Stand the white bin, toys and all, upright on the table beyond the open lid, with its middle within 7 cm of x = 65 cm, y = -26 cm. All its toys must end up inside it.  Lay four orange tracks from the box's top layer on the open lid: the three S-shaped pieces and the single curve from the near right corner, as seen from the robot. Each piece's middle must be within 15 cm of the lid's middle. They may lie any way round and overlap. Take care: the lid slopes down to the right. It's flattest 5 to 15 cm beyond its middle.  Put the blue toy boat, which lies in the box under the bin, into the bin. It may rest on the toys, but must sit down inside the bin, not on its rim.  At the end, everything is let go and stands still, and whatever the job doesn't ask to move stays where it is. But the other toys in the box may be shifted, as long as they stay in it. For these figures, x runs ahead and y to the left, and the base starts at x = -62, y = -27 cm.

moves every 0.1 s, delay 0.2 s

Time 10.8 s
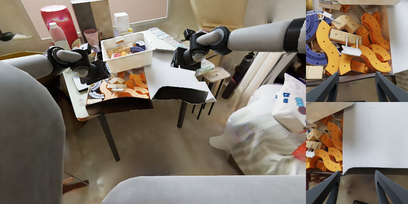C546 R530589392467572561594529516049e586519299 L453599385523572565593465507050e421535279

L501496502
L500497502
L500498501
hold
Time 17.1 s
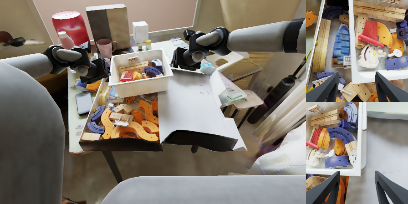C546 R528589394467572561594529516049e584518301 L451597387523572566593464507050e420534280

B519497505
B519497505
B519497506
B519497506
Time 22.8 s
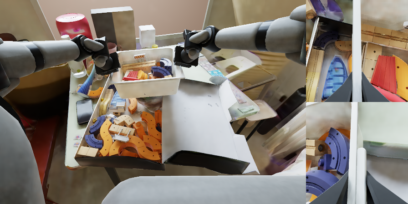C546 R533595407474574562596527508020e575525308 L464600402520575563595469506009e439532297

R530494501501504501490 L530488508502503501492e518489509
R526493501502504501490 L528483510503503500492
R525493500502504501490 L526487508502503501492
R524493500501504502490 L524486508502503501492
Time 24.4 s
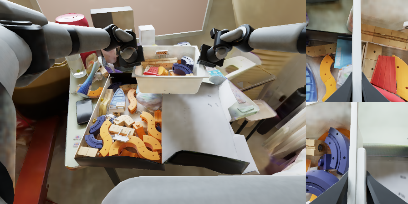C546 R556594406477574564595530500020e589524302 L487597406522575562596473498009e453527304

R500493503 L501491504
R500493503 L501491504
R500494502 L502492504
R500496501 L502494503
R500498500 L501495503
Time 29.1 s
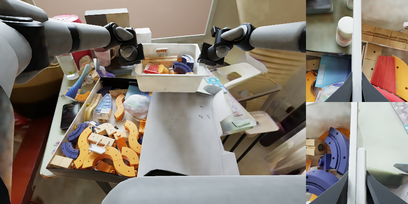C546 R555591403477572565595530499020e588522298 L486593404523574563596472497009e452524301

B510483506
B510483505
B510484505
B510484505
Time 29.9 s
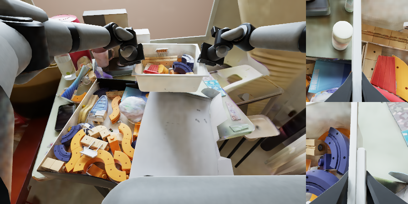C545 R550589408478572565595530499020e582520303 L481591410523574563596472497009e446522307

B510483505
B510483505
B510483505
B510483506
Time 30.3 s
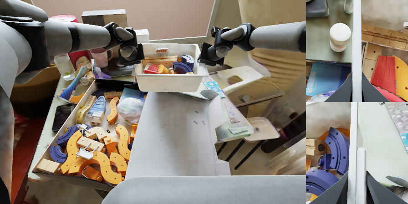C545 R553589403477572565595530500020e586520299 L484591405523574563596472498009e451522301

B510484506
B510484506
B510484506
B510483505
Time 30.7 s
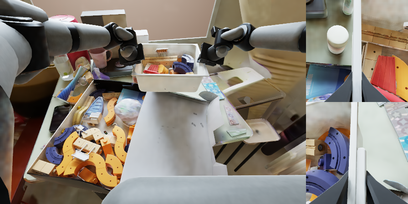C546 R553594401477572565595530500020e586525297 L484596402523574563596472498009e450527299

B510483505
B510483505
B510483505
B510483505
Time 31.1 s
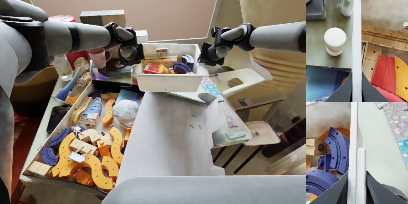C546 R556585405477572565595530500020e588516300 L487588406523574563596472498009e453519303

B510483506
B510483506
B510483506
B510483505
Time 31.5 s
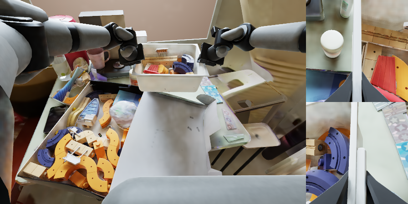C546 R554595403477572565595530500020e587525299 L485597404523574563596473498009e452528301

B510483505
B510484505
B510484505
B510484506
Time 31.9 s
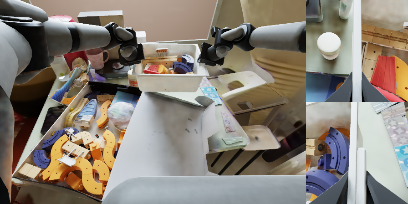C545 R550589406477572565595530499020e582520302 L481591407523574563596473497009e447522304

B510483506
B510483506
B510483506
B510483505
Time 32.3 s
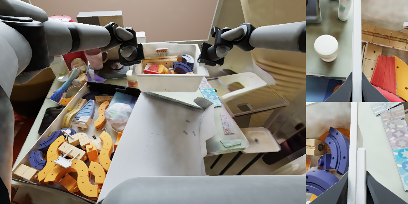C546 R553591403477572565595530500020e586522299 L484593404523574563596473498009e451525301

B510483505
B510483505
B510483505
B510483505
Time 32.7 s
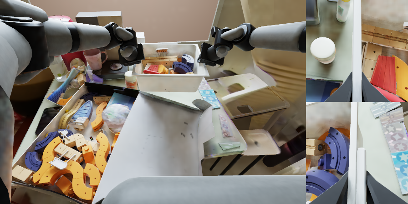C545 R555591401477572565595530500020e588522297 L486593402522574563596473498009e453524298

B510483506
B510483506
B510483505
B510484505
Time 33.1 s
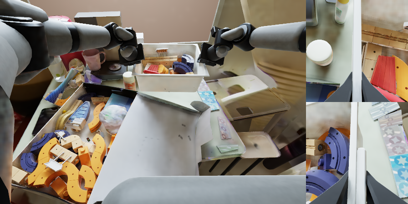C545 R553589403477572565595530500020e586520299 L484592405523574563596473497009e450523302

B510484505
B510484506
B510483506
B510483505
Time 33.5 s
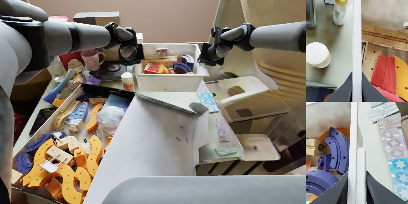C545 R555589406476572564595530502020e590519302 L486591405521574564596473500009e455522301

B510483505
B510483505
B510483505
B510483506
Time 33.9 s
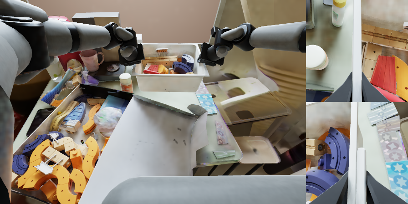C546 R554590405477572565595530500020e586521301 L485592406523574563596473497009e451523303

B510483506
B510483506
B510483506
B510483505
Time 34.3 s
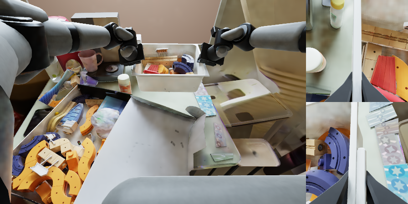C545 R555589404477572565595530500020e587520300 L486592405523574563596473498009e452523302

B510483505
B510483505
B510483505
B510483505
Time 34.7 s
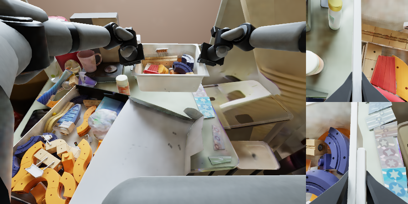C546 R555591404477572565595530500020e588522300 L485593405522574563596473498009e452524302

B510483505
B510483506
B510484506
B510484506
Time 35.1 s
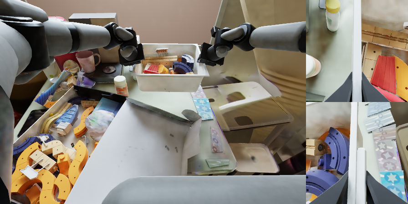C544 R553588405478572565595530499020e585518301 L484590407523574563596473497009e450521304

B510484505
B510483505
B510483505
B507487504
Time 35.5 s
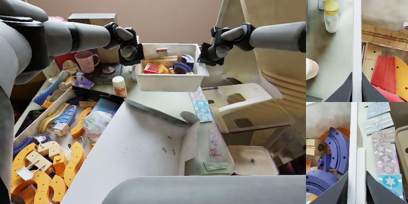C545 R554590402478572565595530498020e585521297 L484592404524574563596473496009e449524302

B505492502
hold
hold
hold
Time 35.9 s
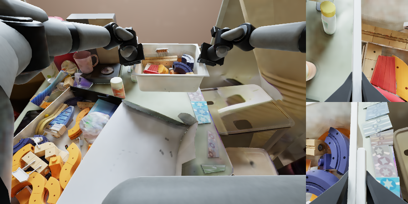C546 R555590403478572565595530499020e586521299 L486592405523574563596473497009e451524302

hold
R503510502 L503509502
R505520504499501500490 L505519504
R506532503 L507532504499501500492
R505538502 L506537503
R503538502 L504538502
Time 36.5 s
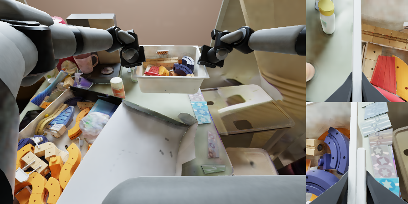C546 R556594404478573565595530498020e586523300 L487596406523574563596473497009e453526303

R501537502 L502539501
R500538501 L501539500
R500537500 L501538499
R500523500 L501524499
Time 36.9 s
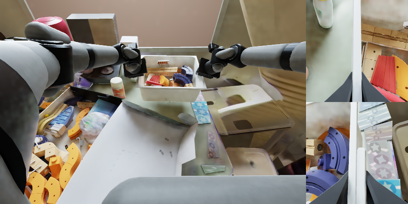C546 R557611405478573564595530498020e583531303 L488612407523575562596473496009e457534306

R500519500 L501520499
R501519502 L502517502
R501520501 L502520500e513509503
R501515499 L502515498e511504502
